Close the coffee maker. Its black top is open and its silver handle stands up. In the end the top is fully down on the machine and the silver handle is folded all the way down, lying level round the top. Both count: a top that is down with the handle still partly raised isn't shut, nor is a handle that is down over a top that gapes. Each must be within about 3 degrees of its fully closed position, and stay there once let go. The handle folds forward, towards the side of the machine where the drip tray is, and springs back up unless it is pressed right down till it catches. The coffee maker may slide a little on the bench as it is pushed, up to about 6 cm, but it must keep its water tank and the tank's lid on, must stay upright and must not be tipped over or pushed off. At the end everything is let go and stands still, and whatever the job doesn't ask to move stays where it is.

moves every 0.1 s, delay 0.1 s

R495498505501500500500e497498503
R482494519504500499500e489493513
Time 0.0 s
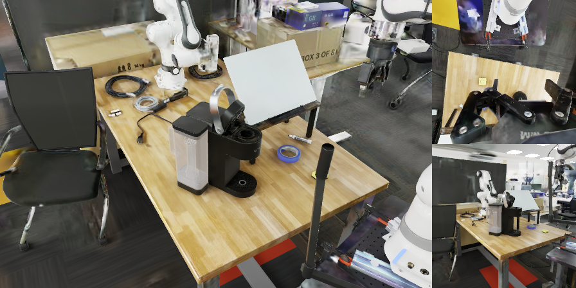C538 R618637482492597476426478436089e676574392

R461489539509499498500e476487527
R433483561514497498500e459482544
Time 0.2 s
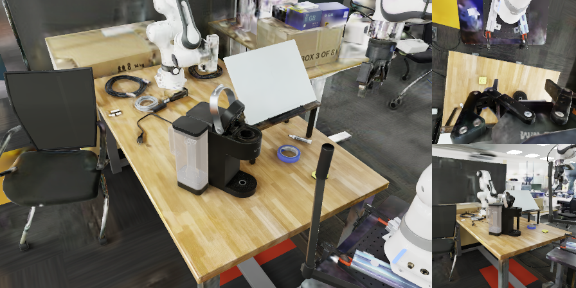C538 R616636484492597478427479435089e676574393

R403480576517496498500e441479560
R421485560512497497500e448484551
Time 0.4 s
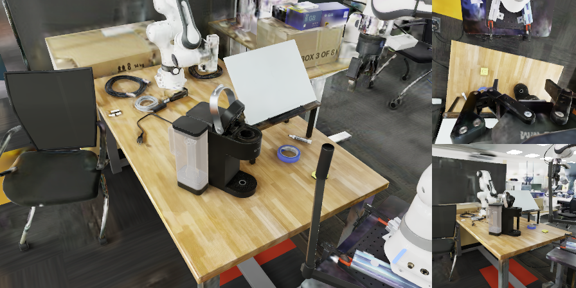C538 R604633494492599488429486431089e670571400

R401488563513496498500e437487559
R380492564514494501500e428494563
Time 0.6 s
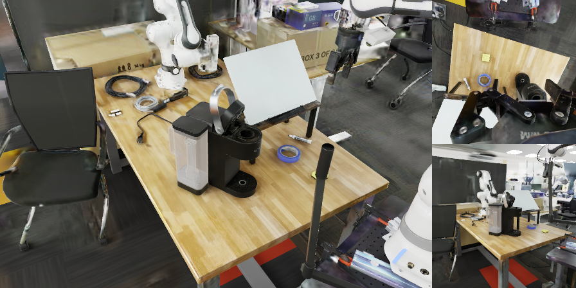C538 R594632500493600493430490429089e664569405

R403492550512495502500e443498549
R383497545511493504500e434504553
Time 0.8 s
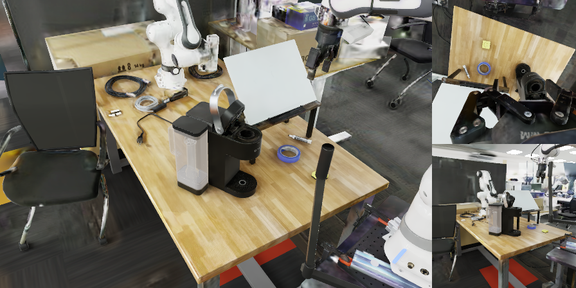C538 R574631510492600502433496426089e654568414

R369502539511492506500e428512554
R397500530509495506500e444511542
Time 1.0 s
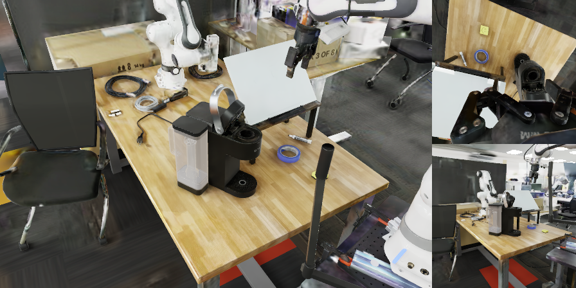C538 R562632513491599506436499423089e648569419

R388506523507494507500e440517542
R393509519506494509500e443521539
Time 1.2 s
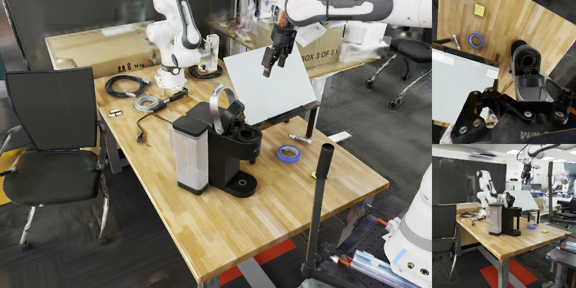C538 R541633516486598511440501420089e638571426

R397508515506494509500e446523534
R418507509504496508500e456520526
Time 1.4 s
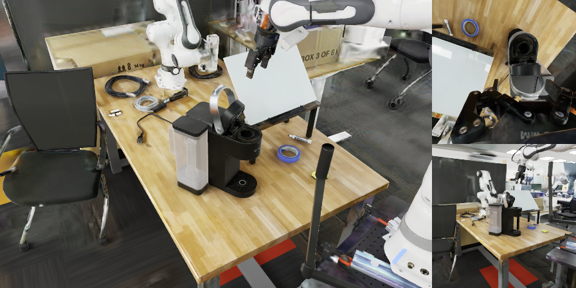C538 R530635518483598513443501418089e632572429

R448503507502498505500e471515518
R473497508501500503500
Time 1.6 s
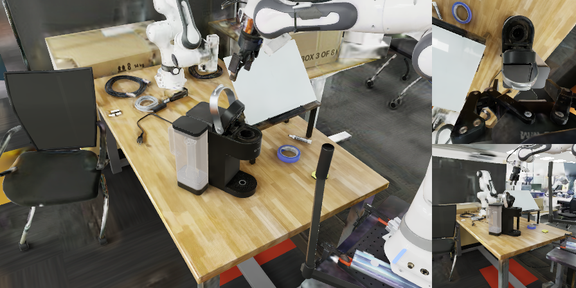C538 R516638518479597515445501416089e625575433

R488492508
R494491506
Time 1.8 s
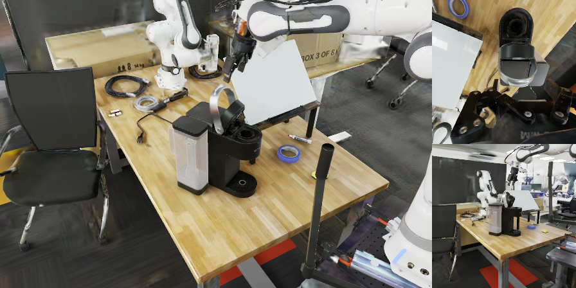C538 R515638519479597515446501416089e624576434

R497492504
R497495503
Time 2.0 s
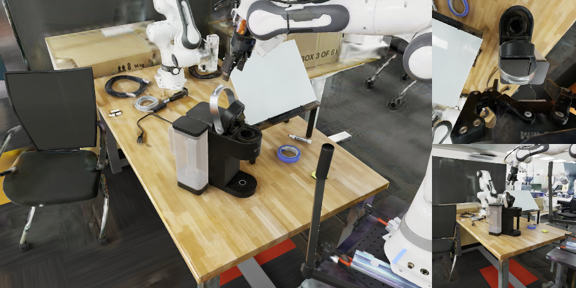C538 R514637519478596515446501416089e623576435

R498497503
R498499501
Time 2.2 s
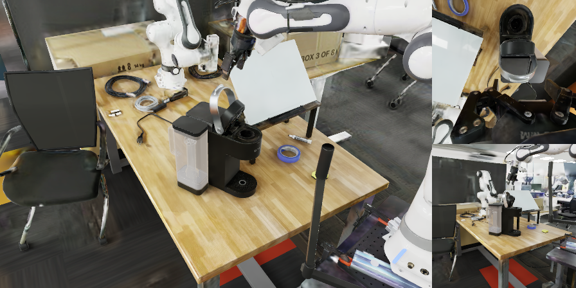C538 R514636520478596516445501416089e623576435

hold
hold
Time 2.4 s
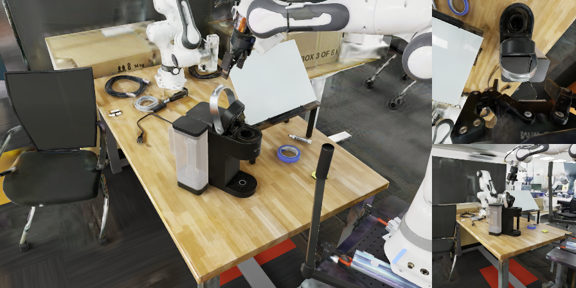C538 R514636520477596516445501417089e623577435

hold
hold
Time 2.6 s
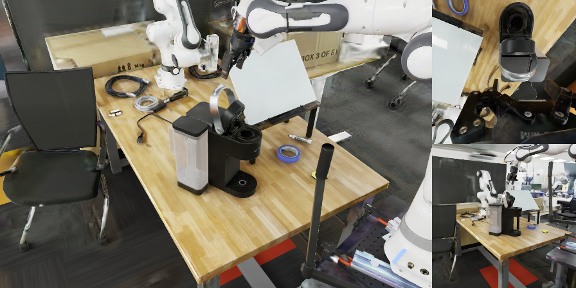C538 R513636520477596516445501417089e623577435

R502499499
R502499499
R502500499
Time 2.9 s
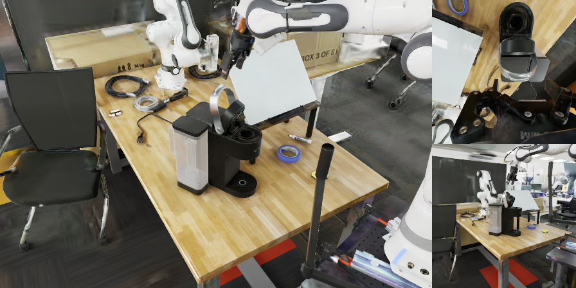C538 R513636520477596516445501417089e623577435

hold
hold
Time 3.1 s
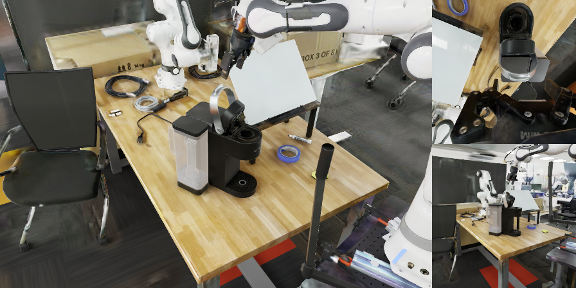C538 R513636520477596516444500417089e623577435

R494500502500500500460
R488501506500500500460
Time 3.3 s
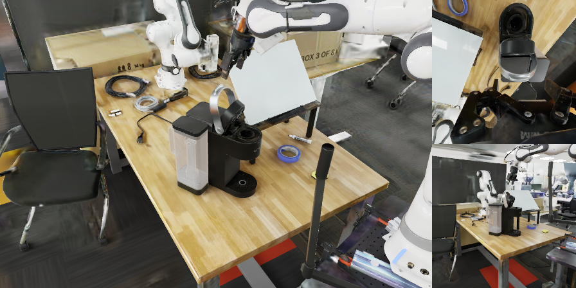C538 R513636520477596515444500417086e623577435

R480502511500500500460
R474504515500500500460
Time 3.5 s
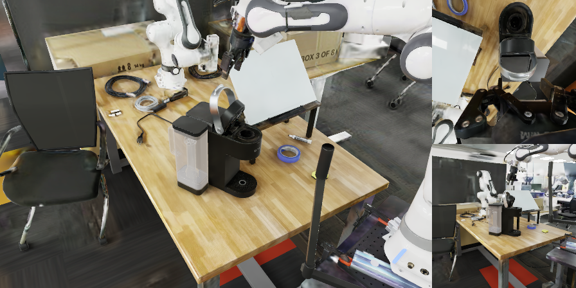C538 R512636521477596515445500417064e621578436

R468508519500500500460
R463512521500500500460
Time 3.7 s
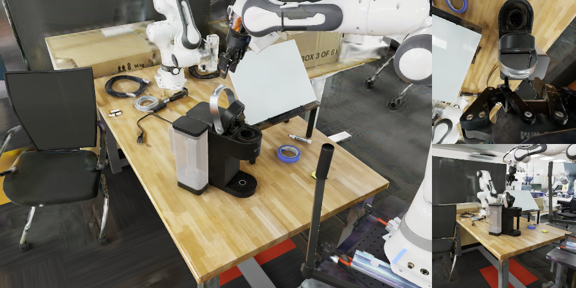C538 R510636522477596515445500417049e619579438

R462519522500500500460
R461525522500500500467
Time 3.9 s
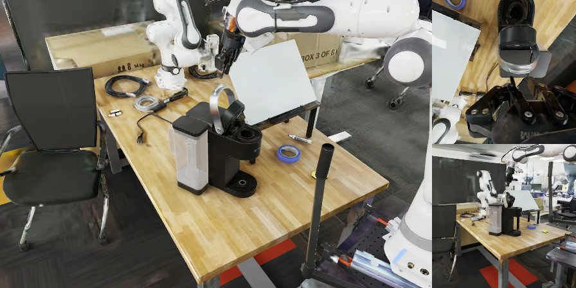C538 R504639525477596515445500417022e614584442

R467532519501500500478
R472537516501500500488
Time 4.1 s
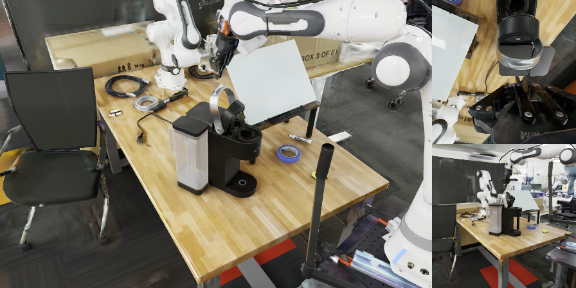C538 R501642527477596514445499417007e611587444

R483535509
R491530504
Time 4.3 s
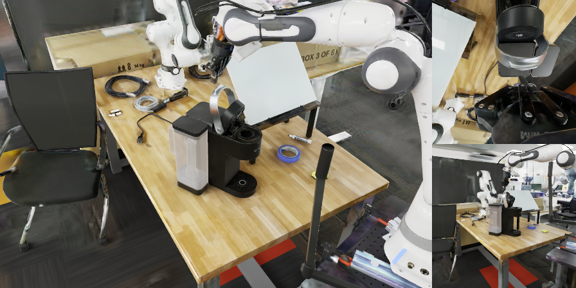C538 R498648529478597513445499416000e608590447

R502518496
R512510489
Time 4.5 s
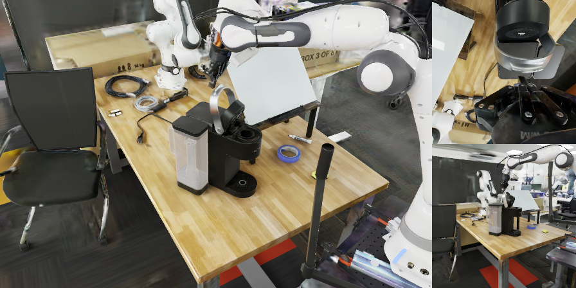C538 R497653530479597513445499417000e607592448

R523499482502500500500
R531490477501500499500
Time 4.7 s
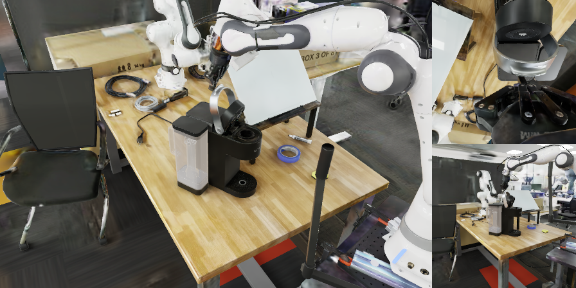C538 R498655529479597513445499417000e608590447

R540486472500500498500
R546487469500500498500
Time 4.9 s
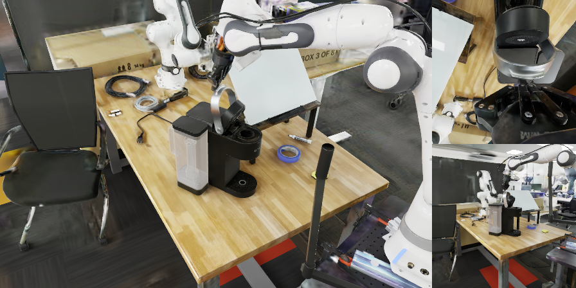C538 R501653527479597513445499416000e611587445

R552494466499500497500
R556500464499500496500
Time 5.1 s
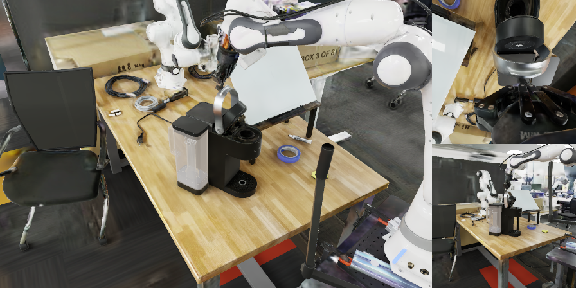C538 R505651524480597512445499417000e614584442

R546503470499500497500
R546508471499500497500
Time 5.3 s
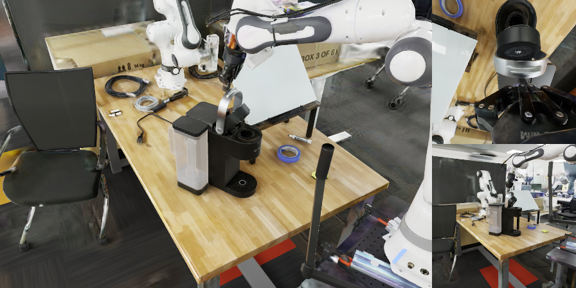C538 R512651519482598511445499417000e619580438

R547511471499500497500
R539510476
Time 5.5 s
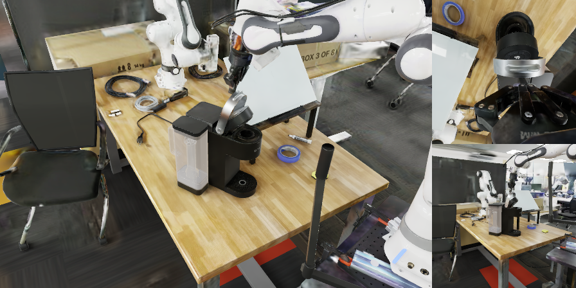C538 R517652516484598509445499417000e622577436

R541514475500499498500
R542517475500499498500
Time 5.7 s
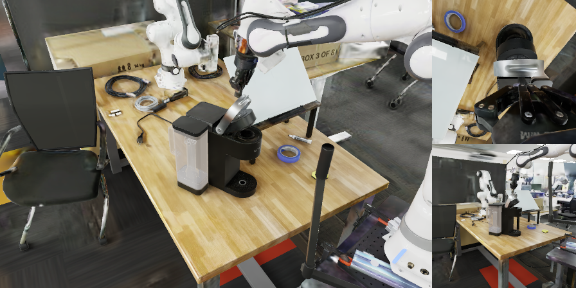C538 R522653512487599508444499417000e625575433

R535515480
R535520481501499499500
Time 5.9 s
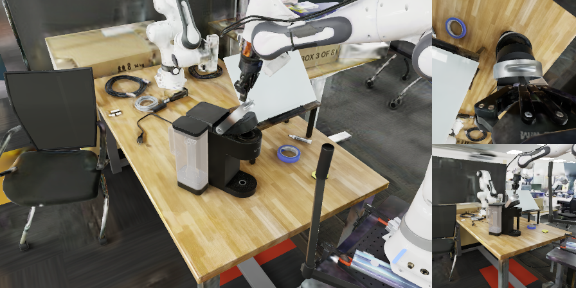C538 R525655510488599507444499417000e627574432

R535524481501499499500
R535530481501499499500
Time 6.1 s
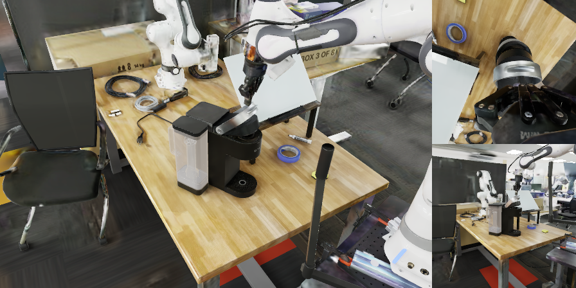C538 R529657507489599506444499417000e630573430

R534533482501499499500
R531532485501499499500
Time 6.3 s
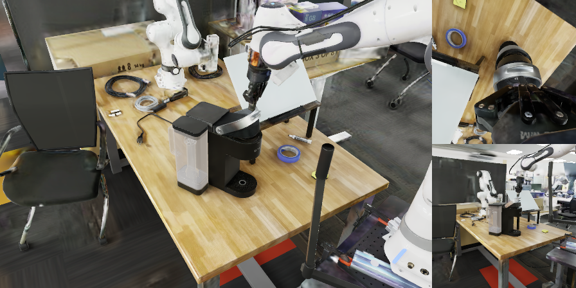C538 R533663504491600505444499417000e632572428

R528530487501499499500
R524528490
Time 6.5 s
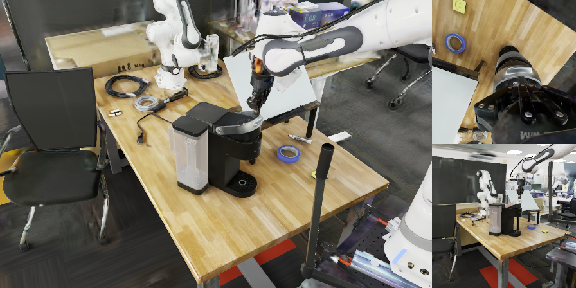C538 R537668502493600504444499417000e633572428

R520526492501498500500
R517524494
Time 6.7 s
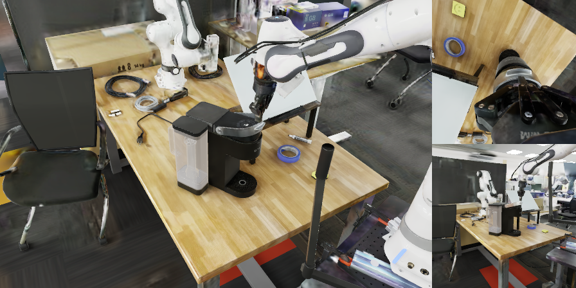C538 R538670501493600503444499417000e633572427

R517525494
R515525495
